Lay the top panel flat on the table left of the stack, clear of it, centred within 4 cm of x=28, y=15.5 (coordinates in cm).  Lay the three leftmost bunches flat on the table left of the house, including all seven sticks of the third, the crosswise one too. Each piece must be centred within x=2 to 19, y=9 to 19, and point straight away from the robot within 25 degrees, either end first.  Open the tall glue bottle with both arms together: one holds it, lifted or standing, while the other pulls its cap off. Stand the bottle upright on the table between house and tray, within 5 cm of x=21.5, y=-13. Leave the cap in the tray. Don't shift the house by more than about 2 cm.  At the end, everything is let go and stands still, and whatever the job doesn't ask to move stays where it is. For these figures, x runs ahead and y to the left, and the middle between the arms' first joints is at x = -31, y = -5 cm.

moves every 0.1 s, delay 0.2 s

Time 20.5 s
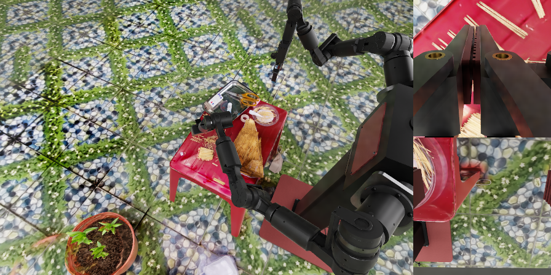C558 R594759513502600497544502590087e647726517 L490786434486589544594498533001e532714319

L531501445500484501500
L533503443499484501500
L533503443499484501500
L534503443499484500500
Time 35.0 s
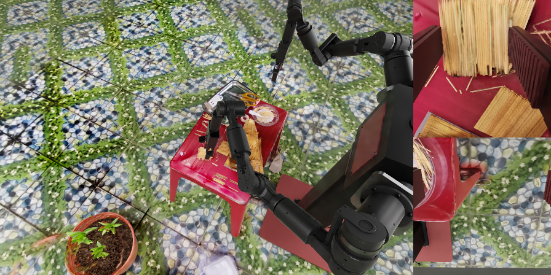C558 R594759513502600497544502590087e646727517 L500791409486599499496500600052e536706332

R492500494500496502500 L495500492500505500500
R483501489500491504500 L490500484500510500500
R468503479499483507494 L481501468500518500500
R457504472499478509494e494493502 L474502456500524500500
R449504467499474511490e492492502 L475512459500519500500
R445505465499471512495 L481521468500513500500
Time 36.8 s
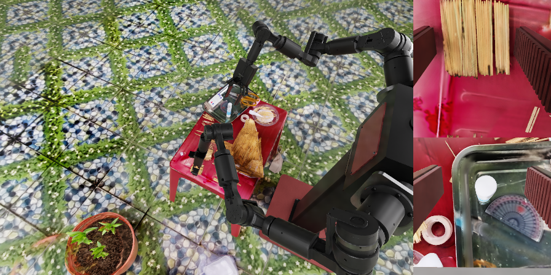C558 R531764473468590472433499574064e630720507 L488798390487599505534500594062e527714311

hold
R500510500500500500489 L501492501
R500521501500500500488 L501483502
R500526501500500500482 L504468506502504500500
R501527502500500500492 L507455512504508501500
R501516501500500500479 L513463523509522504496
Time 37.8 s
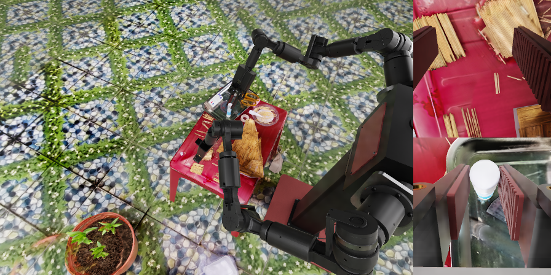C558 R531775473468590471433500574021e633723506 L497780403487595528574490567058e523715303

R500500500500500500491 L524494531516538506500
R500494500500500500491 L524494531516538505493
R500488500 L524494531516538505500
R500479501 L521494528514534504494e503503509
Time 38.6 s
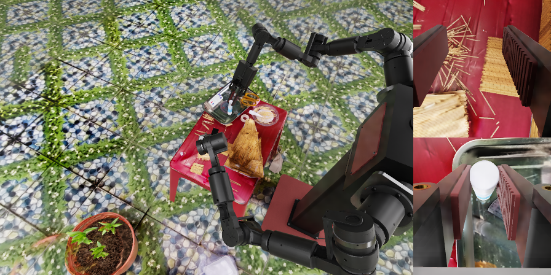C558 R530765473468590471432500574020e630720507 L515776426525575561593499463044e524718297

L502499503
hold
hold
hold
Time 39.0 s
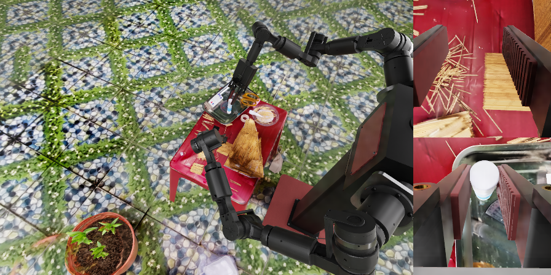C558 R530765473468590471432499574020e629720507 L516775428529573562591501457044e524717300

R499499491 L502501503
R499498481 L504503505
R498497464 L508505509501502500500
R497496451 L511507511501503500500
R497503445 L514509515501503499500
R496510445 L516510517501504499500
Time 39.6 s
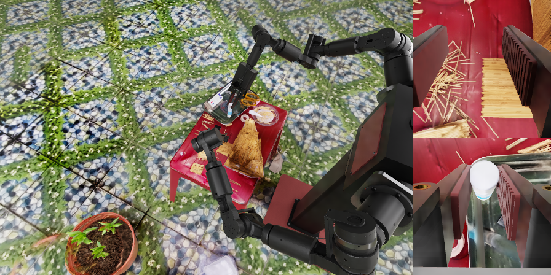C558 R530765461468591471433500575020e628721502 L519776431530573562590501456044e525718303

R497520464 L516509516501503499500
R498527483 L514508515501503499500
R499523495 L510506511
R500517497 L507504508
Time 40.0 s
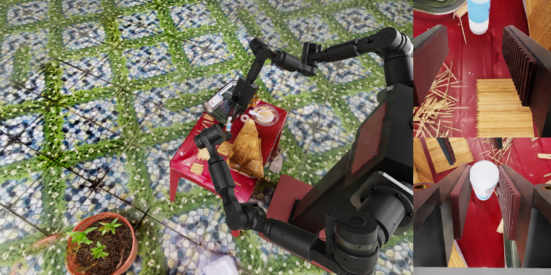C558 R528771446468590471433500574020e626724494 L525780438534571561587501451044e528718309

R500508499 L503502504
R500502500
hold
hold
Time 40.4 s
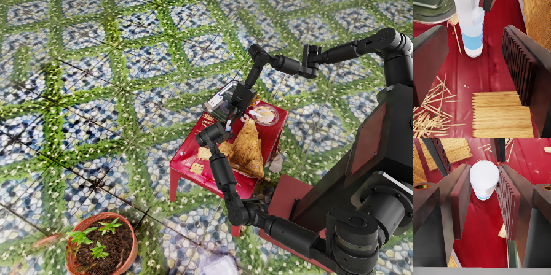C558 R528775445468590471433500574020e627726493 L526781440535571561587500451044e529718312

hold
L503509507
L506518514
L508521517
L508521517
L506512510500501499466
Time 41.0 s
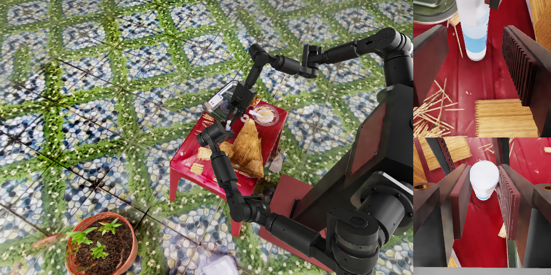C558 R528775445468590471433500574020e627726493 L528787444534571561587501450044e532717316

L503503504500500499466
L500499501500500500476
hold
hold
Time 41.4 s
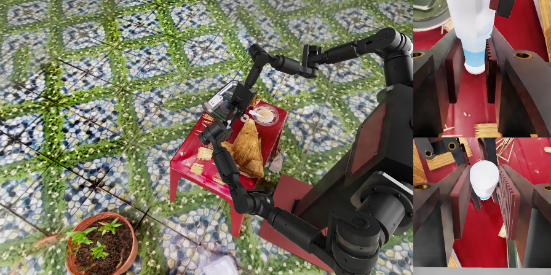C558 R528775445468590471433500574020e627726493 L530791447535571561587500450014e534717320

hold
L500500500500500500504
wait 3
R500498500
R500495500
R500491500
R500489500
R500485499
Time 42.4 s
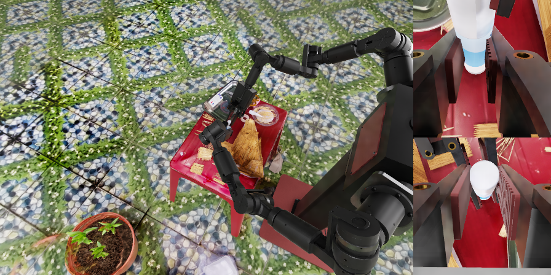C558 R529775445469591472433500574020e627725493 L530790447536571561586500450014e534717320

R500481499
R499480498
R499481499
R499489500
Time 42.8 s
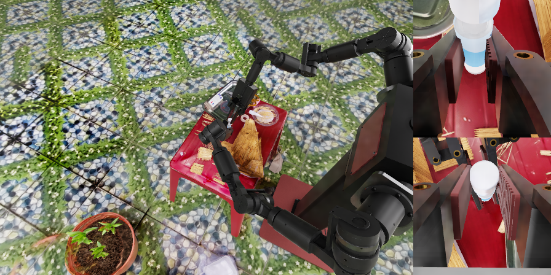C558 R529768445469591472433500574020e625723493 L530789448536570562586500450014e534716321

R499496500
hold
hold
hold
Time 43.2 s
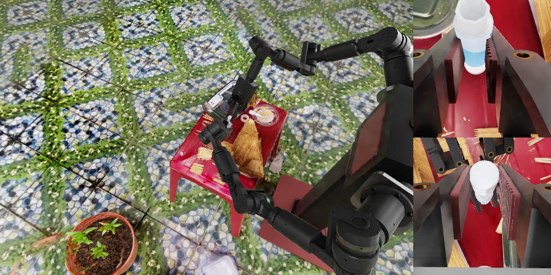C558 R528765445468590471432500574020e624722494 L530789448536570562586500450014e534716321

R503501508 L500503500
R505502516 L500505500
R509505531 L501504500500500500514
R512506541 L501501500500500500507
R515508552 L500500500500500500520
R517509558 L500500500500500500515
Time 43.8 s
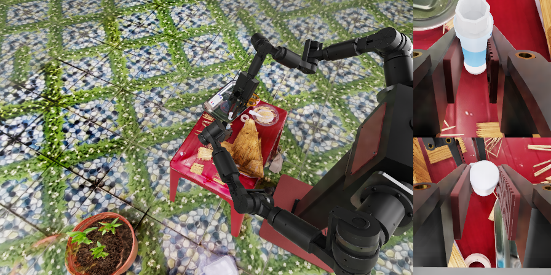C558 R532766456468590471432500574020e628723500 L529791447535571561587500450022e534716320

R517514559 L500500500500500500512
R517519557 L500499500
R514534542 L496493495
R510546528 L492487490
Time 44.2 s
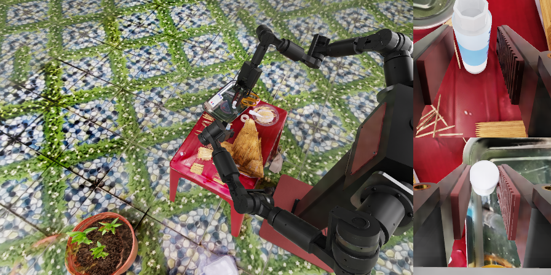C558 R538771478468590471432499573020e638725510 L529791447535571561587500450035e533717319

R508543513 L484474480500498500505
R505535507 L477464472499496500505
R503524503 L473461470498493502515
R502516502 L473460472497489503513
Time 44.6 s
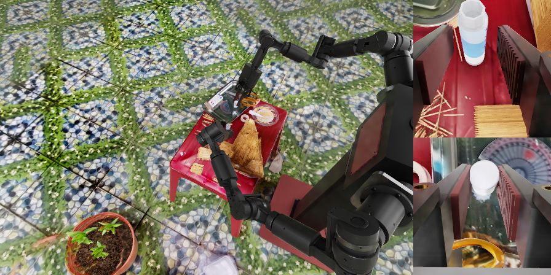C558 R541787486468590471432499574020e646729512 L525782440534571562588499452038e529717312

R501508501 L480469479498491503515
R501504501 L486478485499494503508
R500501500500500500515 L493490492499497501505
R500500500500500500515 L498497498
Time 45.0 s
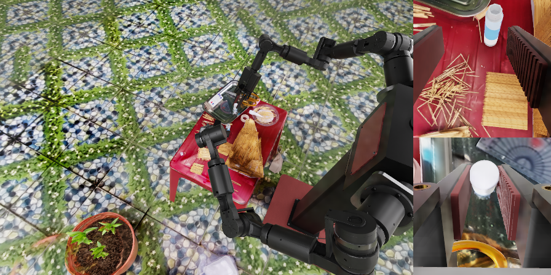C558 R541791487468590471433500574020e647730512 L516768432524574564594499466054e523716301

R500500500500500500513
hold
hold
hold
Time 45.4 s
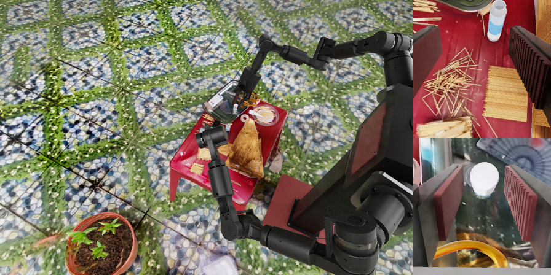C558 R541791487468590471433500574033e647730512 L516767431523574563594500466054e523716300

R500491500
R500482500
R501466502500500500506
R502453504500500500506
R506449508501500501516
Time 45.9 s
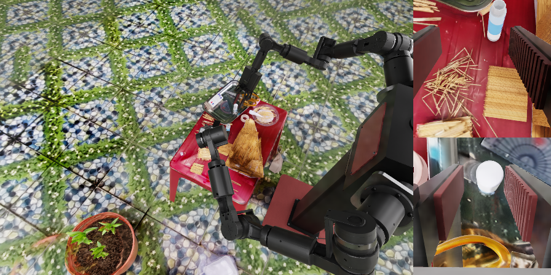C558 R542785486469591471433501574034e646728513 L516767431523574563594500466054e523716300

R509450511501500501514
R509462511500500500516
R506473508500500500509
R503487504500500500505
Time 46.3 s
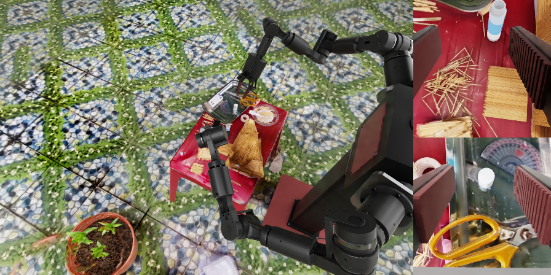C558 R545766490469591472433500574051e644723518 L516767431523574563594500466054e523716300

R501496501
hold
hold
hold
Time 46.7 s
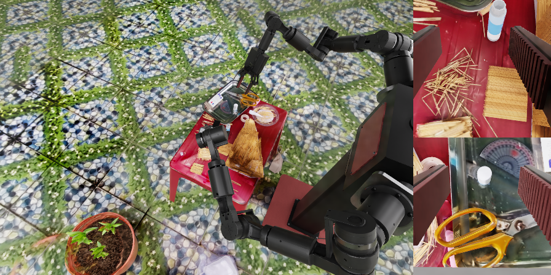C558 R546763491469591472433500574055e643721519 L516767431523574563594500466054e523716300

hold
hold
hold
hold
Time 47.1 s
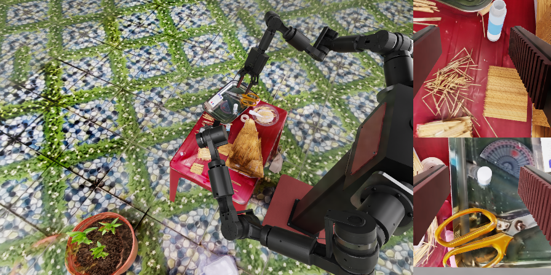C558 R546763491469591472433500574055e643721519 L516767431523574563594500466054e523716300

hold
hold
hold
hold
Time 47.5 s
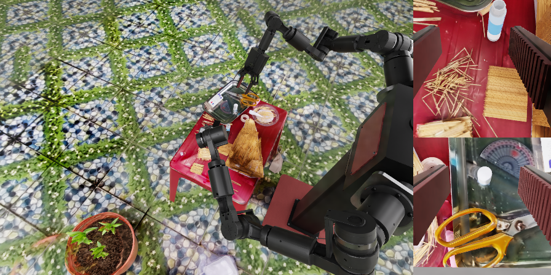C558 R546763491469591472433500574055e643721519 L516767431523574563594500466054e523716300

hold
hold
hold
hold
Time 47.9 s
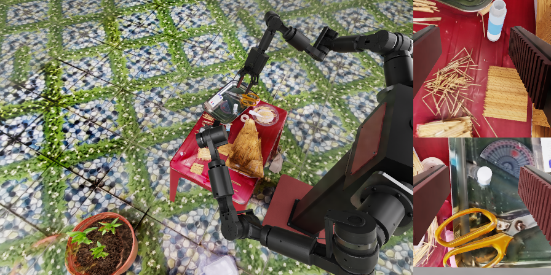C558 R546763491469591472433500574055e643721519 L516767431523574563594500466054e523716300

done
